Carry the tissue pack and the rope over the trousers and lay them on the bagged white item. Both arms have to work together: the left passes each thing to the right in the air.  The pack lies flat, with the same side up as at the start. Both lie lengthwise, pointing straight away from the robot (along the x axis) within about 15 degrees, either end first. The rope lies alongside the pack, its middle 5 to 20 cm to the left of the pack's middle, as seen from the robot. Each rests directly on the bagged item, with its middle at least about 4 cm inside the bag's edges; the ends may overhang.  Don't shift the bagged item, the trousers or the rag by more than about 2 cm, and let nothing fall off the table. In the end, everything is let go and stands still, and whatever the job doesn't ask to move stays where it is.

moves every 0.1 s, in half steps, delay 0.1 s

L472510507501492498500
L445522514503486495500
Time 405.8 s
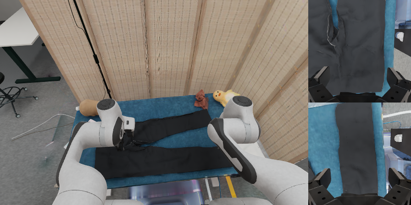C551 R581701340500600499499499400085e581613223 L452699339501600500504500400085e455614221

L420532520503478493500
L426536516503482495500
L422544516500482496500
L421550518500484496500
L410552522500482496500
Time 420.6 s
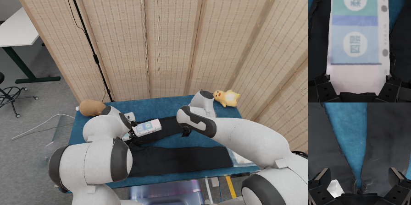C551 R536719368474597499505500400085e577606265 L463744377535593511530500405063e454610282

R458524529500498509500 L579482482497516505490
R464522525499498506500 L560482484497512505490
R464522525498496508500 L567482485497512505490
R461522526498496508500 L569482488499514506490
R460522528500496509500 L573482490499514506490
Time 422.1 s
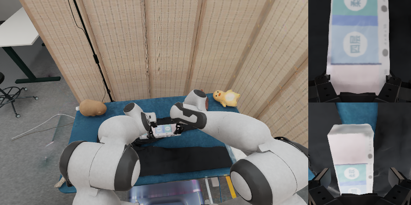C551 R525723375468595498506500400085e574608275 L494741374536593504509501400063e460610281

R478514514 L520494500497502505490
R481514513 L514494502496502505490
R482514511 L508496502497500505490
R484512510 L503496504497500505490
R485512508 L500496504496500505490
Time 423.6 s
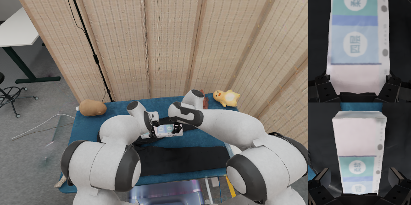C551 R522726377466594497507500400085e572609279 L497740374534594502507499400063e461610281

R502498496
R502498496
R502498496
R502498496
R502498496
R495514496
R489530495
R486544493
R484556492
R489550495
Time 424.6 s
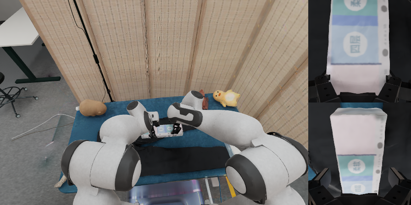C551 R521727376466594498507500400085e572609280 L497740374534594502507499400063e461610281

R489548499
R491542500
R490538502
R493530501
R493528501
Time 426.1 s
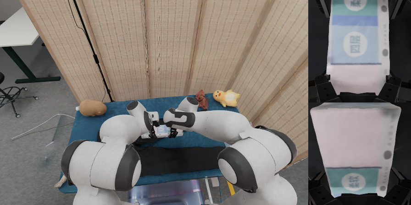C551 R518738376466594498507500400085e569612286 L497740374534594502507499400063e461610281

R499510502
R499506502
hold
hold
R499496502
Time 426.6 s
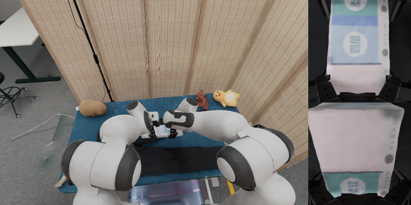C551 R518740376467594497507500400085e568612287 L497740374534594502507499400063e461610281

R499496502
R499496502
R499496502
R499496502
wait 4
R501498498499500502460
R501498498499500502460
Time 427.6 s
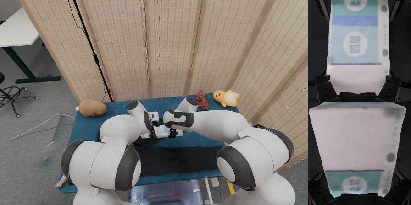C551 R517740376466594498507500400085e568612287 L497740374534594502507499400063e461610281

R501500498500500500460
R501500498500500500460
R502500496500498500460
R502502496500498500460
R504502497500498500460
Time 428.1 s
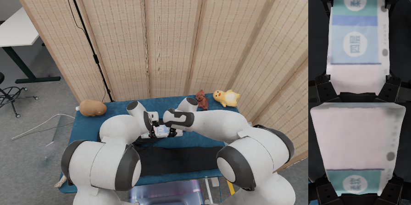C551 R517740376466594498507500400064e568612287 L496740374534594502507500400063e461610281

R504502497500498500460
R504502497
R504502497
R504502497
R504502497
R504502497
R504502497
R504502497
R504502497
R502502496
hold
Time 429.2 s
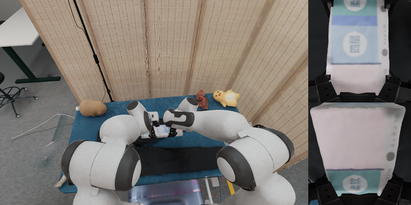C551 R517740376465594498507500400064e569612287 L497740374534594502507499400062e461610281

hold
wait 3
L500498500502500501523
L501498503502500501523
L501498503502500501523
L501498503502500501518
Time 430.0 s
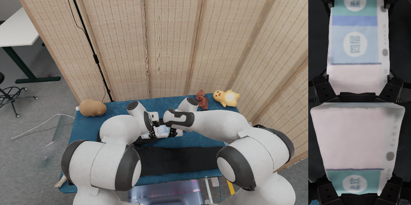C551 R517740376466594497509500400062e569612287 L497740374534594502507499400073e461610281

R499496502 L499498502502500501505
R497492505500506500490
R497492507
R497492505
R497492505
R497492505
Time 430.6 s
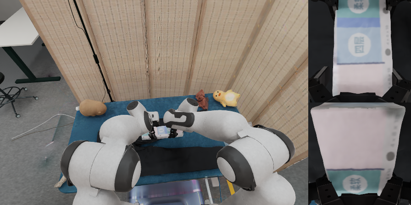C551 R518741375466594497509500400063e569612287 L497739374534594502507500400085e461610281

R497492505
R497492505 L499504497
R497494505 L499504497
R497494505 L499504497
R499494506 L490476498
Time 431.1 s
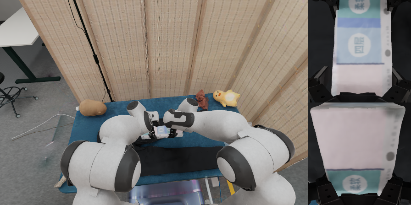C551 R517740375466594497507500400063e569612287 L497739375534594503507500400085e461610280

R500496504 L480448495
L469420495
L470430493
R531502499498490499490 L456432486496496500500
R563504498498482499490 L443440480495494502500
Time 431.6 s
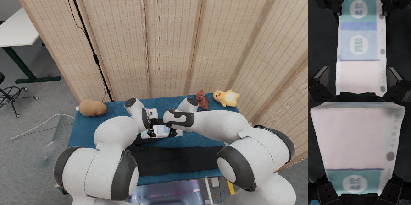C551 R517740376466594498507500400063e569612287 L495731375535594504507502400085e459608275

R589504498498472499490 L430446474495492502500
R583504497498474499490 L439460474495494502500
R588502495498472499490 L431478463495490502500
R588502491501468498490 L424498455494488504500
R594502489500464500490 L412512448494484504500
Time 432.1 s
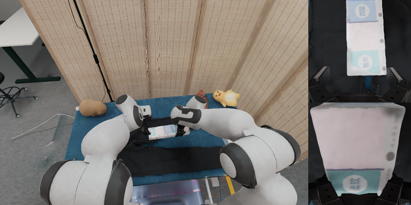C551 R530740377466594494518500402063e572612288 L486723373536593506511502401085e456606267

R574500488498470499490 L426512455494488504500
R578500488498470499490 L424512455496488503500
R582502490498468499490 L421510456498488504500
R591502490498464499490 L414512453498486504500
R577500492498470499490 L427510462500490504500
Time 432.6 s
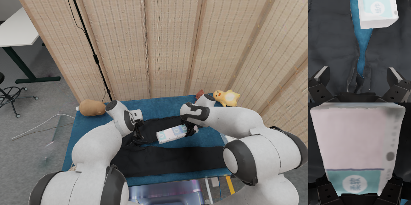C551 R545741377468594489533501406063e575612288 L473725367535593507521499402085e454606261

R580500493498470499490 L424510460501490503500
R582502494497466501490 L420512458501488503500
R591504494497464501490 L410514456501486503500
R575504495497470501490 L425512463501490503500
R580508498497470501490 L424510460501490503500
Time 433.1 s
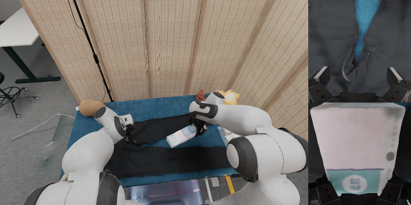C551 R560740376470594485548501412063e578612288 L460728361534593510530499405085e453606256

R583510497497466501490 L422510459500490504500
R591514498496462500490 L415512456500488504500
R575516500496470500490 L429510463501490503500
R579518501496470500490 L426510461503490504500
R585522502496468500490 L422510459503490504500
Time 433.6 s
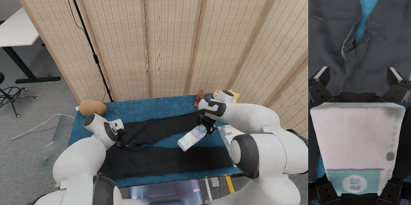C551 R575739375473594482560502420063e581612289 L447731355533594512538499408085e452606253

R594522502494464499490 L413512455501488503500
R578522503493470501490 L429510463501490503500
R582520503493468501490 L426510461501490503500
R585522502493466501490 L424510460501490503500
R596520503494462499490 L415512456500488504500
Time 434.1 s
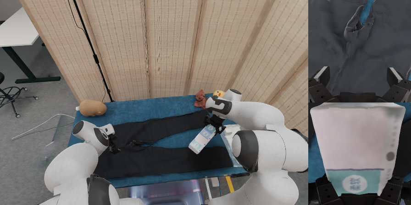C551 R589740375477595478572501431063e584613292 L435733349532593516546499411085e451606251

R578520503495470502490 L429510463501490503500
R581520502495470502490 L428510460501490503500
R586520500493468501490 L425512458499490502500
R598520499493464501490 L415514456498488504500
R580520500493470501490 L429514463498490504500
